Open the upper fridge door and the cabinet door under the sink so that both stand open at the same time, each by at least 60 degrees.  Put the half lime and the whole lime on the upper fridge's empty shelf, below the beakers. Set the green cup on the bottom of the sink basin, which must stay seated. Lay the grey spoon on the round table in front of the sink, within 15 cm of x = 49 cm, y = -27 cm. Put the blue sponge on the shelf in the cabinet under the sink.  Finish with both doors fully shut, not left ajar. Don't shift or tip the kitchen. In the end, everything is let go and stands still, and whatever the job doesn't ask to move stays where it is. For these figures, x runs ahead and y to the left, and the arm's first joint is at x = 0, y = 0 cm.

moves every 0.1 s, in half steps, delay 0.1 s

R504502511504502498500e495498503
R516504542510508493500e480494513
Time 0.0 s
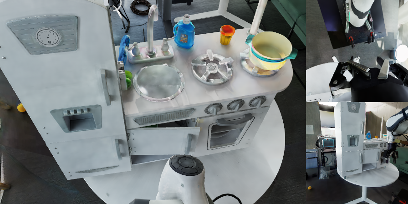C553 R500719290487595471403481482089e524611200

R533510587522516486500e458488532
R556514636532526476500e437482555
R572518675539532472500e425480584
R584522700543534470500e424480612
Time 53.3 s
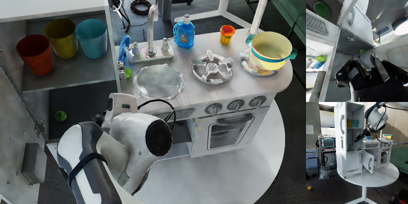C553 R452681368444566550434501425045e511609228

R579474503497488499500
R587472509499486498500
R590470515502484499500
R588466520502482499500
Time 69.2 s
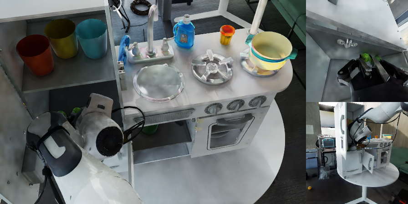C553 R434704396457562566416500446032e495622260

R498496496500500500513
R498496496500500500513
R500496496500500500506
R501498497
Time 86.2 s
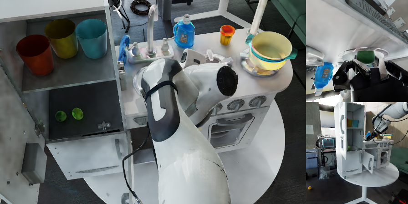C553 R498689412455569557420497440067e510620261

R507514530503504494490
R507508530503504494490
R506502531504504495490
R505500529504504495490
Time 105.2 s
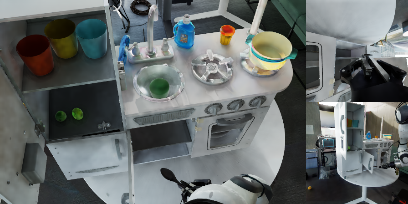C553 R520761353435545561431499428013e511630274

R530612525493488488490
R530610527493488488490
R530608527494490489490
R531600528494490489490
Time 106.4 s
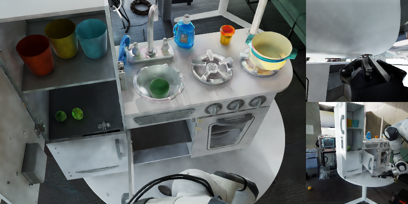C553 R519789353431552551440497420013e509652291

R528526535503504494490e470548521
R528528535503504494490e468550520
R528528530503504494490
R527524529501504493490
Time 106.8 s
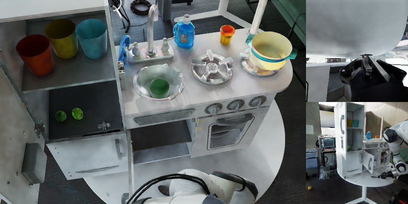C553 R519792353431551551439497420013e507655293

R527518529501504493490
R529510528502504492490
R530506529503504494490
R530504529503504494490
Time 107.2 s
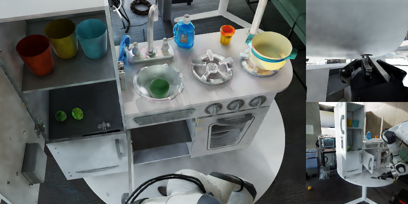C553 R520793354432552551439498421013e506657294

R524506523
R512508514
R504508507
R501504502
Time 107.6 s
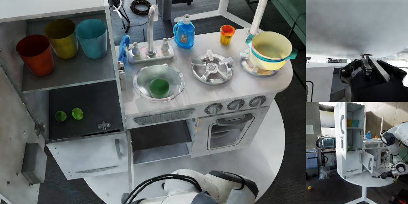C553 R523793357433553553439501421013e505659294

hold
hold
hold
hold
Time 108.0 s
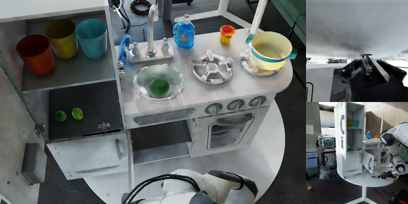C553 R523794357433553553438500421013e505660295

R501500497498500501515
R499500498498500501515
R499500498500500500515
R499498498500500500506
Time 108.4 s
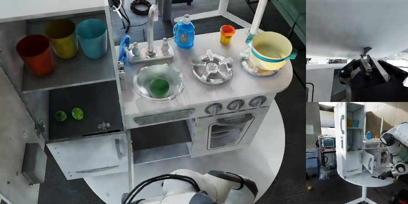C553 R523794357433553553438500422028e505659294

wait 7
R499468498
R499438498
R492400507498508501500
R483372514497516504500
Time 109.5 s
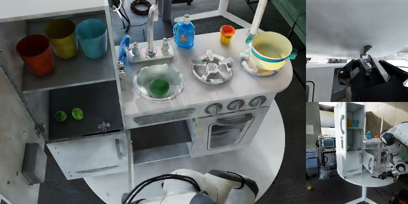C553 R524789358433552553438500422028e504655292

R471360518496524505500
R460360519494528506500
R458362518495532507500
R458364518496536509500
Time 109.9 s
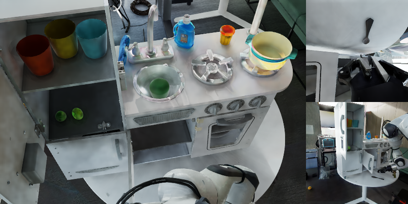C553 R520771363438552559430497429028e501641283

R461364521497538511500
R463364520497538511500
R467362518497536511500
R468358517497532511500
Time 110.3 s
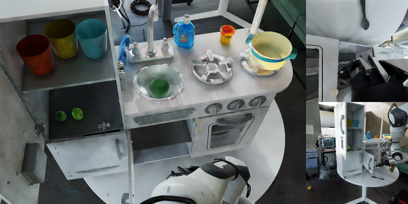C553 R515754368447552567419493442028e500627269

R471354514498528513500
R474352512498524513500
R478352505498516513500
R480352502496510514500
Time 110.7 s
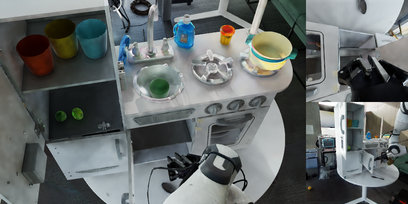C553 R512734372454552572413488453028e506616253

R485352497496504514504
R487350498495500512500
R489348501497496511506
R486348503497496511500
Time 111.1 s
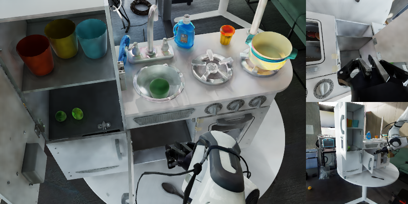C553 R511714373452552571413482453032e517611239

R484348504497496511500
R482352505496496509500
R483354507496496509500e531498435
R485358510494496510500e515498448
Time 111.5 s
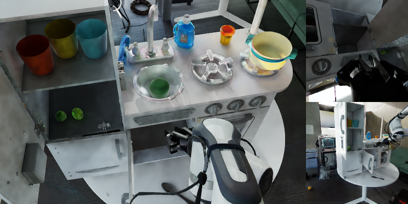C553 R509690374447551568416477451034e525610227

R480370522492496511505
R470384532489494513505
R458410548486492512505
R449430562483492511500
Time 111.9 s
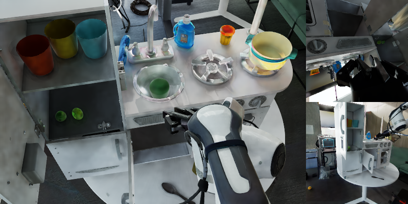C553 R507673377443549566418471451039e526610224

R445460575481494508500
R443482588479496507500
R438500595478496505500
R436508601480496504500
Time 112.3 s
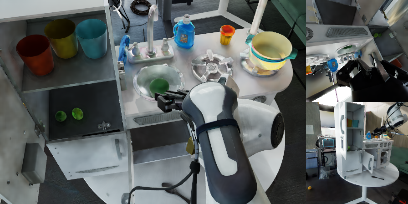C553 R500665387439550561421462452040e519610234

R434510604481496506500
R435508606481498508500
R437508605481498508500
R441506605484498509500
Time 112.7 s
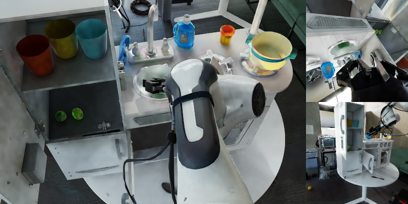C553 R491665399437553557423455455040e511614247

R443506604484496509500
R444506599484496509500
R454508579487496505500
R457510571489496504500
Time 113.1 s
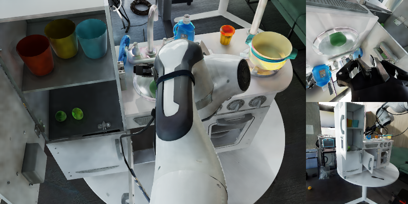C553 R486665409435554554424451458040e505618257

R457510562489496506500
R457506555490496507500e490544565
R461508549492496507500e495540557
R465508540492496507500
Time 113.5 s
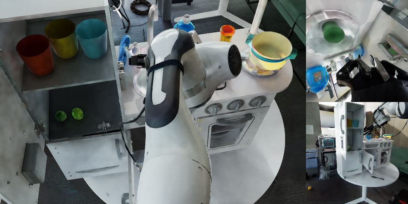C553 R482665416434554552425448459040e503623264

R470510532493496504500
R470510528493496504500
R469510526493494504500
R466510525493494504500
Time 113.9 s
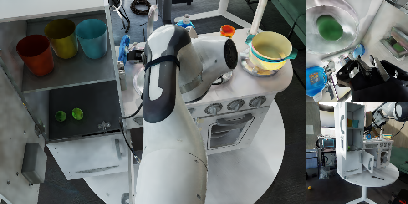C553 R481664419434554551425447460040e502626269

R469512526493494504500
R470512521493496504500
R475514516493496504500
R476512511496494505500
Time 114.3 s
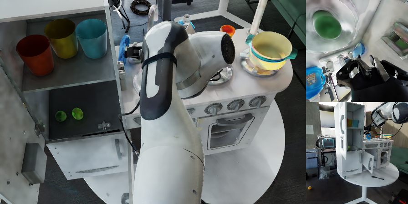C553 R480664421434555551425446461040e502627270

R477512508496494505500
R479512507496494505500
R476512506496494505500
R481510506
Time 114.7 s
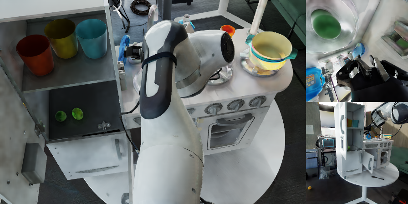C553 R479665422432555549427445461040e502628272

R486508508
R493504504
hold
R502496499
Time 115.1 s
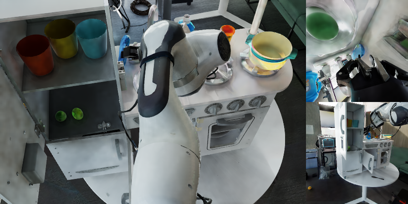C553 R477666423431555548427444460040e502630274

R503496496
R501496497
hold
hold
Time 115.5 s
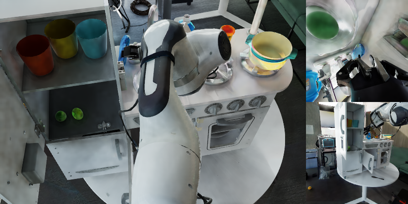C553 R477666423431555548428444460040e502630274

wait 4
R489512504
R478520510
R477522512
R482528521
R489528526
R492526532
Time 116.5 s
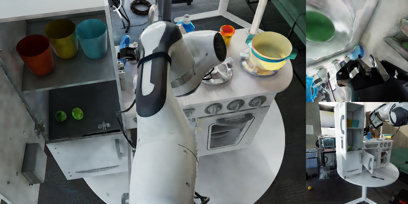C553 R473669423430554546429442460040e501631275

R497520531503504496500
R499518532503504496500
R498516533504504498500
R498516533
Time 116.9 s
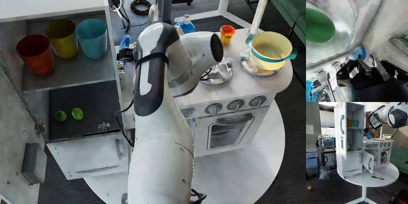C553 R473671425430555546428443460040e501633277

R496518534
R496516530
R498512526
R498508522
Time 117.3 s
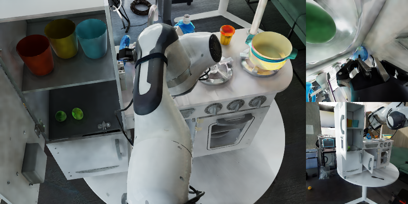C553 R472673427430555546428443460040e500635278

R499506519
R499504519
R498504517
R500504516
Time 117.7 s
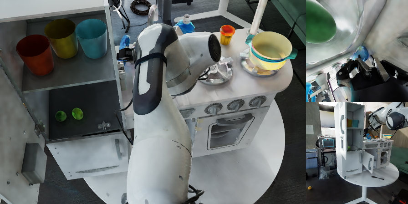C553 R472673428431554547428443460040e500636279

R500504512
R499502507
hold
hold
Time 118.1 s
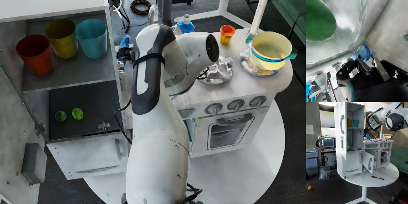C553 R472673429431555548427444460040e500636280

hold
hold
R502500499500500500461
R502500499500500500461
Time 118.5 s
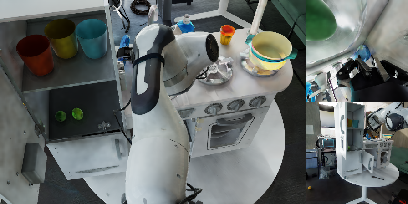C553 R472673429431554548427444460037e500637280

R502500499500500500463
R502500499500500500474
R501500497500500500483
R495500496500498500484
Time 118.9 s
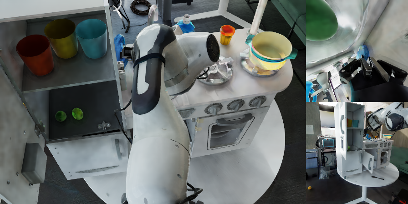C553 R473673430432554549427444461016e500637280

R493500495500498500485
R493500495500498500485
R493500495
R493500495
R493500495
R493500495
R493478488
R494456481
R502432467
R511412453
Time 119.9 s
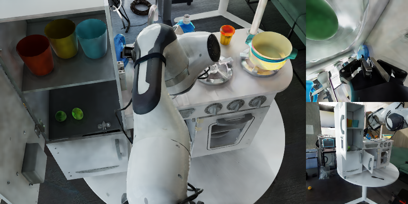C553 R473671430432554549427444461016e501635278

R530418434499500498490
R550438416
R559464411496500497490
R570484403
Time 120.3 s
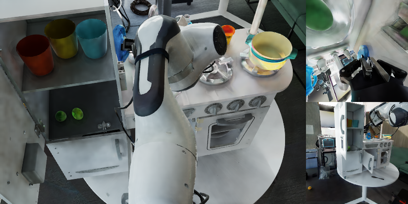C553 R477659424433553551426445460014e502629272

R573496396496500497487
R570502398498500496488
R564508392500500496489
R564512388502502495489
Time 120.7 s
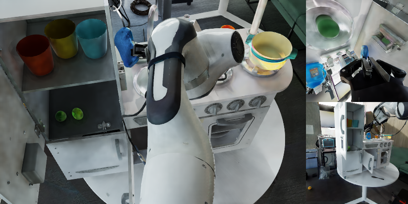C553 R484657413433554551426445460011e505621262

R561514394502502495489
R559516391
R558518389503504496490
R555520395504504495490
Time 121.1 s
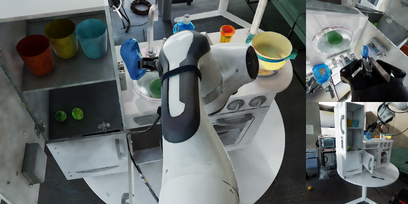C553 R489657401433554551426446460011e510615250

R554520391504504495490
R553520389504504495490
R552520394504504495490
R551518393505504497490
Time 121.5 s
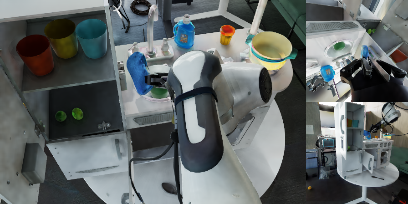C553 R494659388435555552425447461011e516611237

R549518389505504497490
R546518395505504497490e543494388
R548526396504504495490e537498389
R553534396504506495490
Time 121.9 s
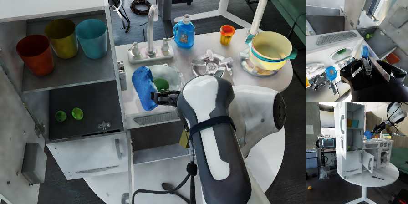C553 R498661374435554553425447461011e523609223

R554538407504506495490
R551554413503508496490
R548568421503508496490
R545572432503508496490
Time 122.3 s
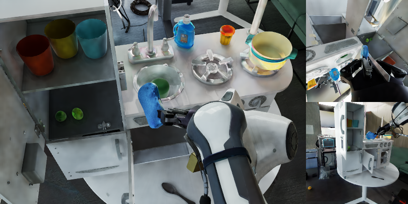C553 R502668363436554555424448462011e526610213

R539582447502508499490
R537588459503510501490
R534584470502510504490
R535590481502510504490
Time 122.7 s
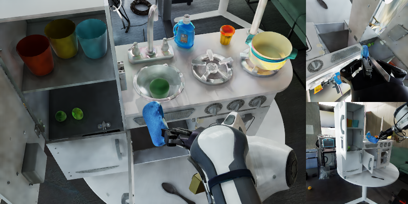C553 R504681357437554556423447464011e528610210

R533592489502510504490
R530588497502510504490
R530594502501510502490
R531600506499510503490
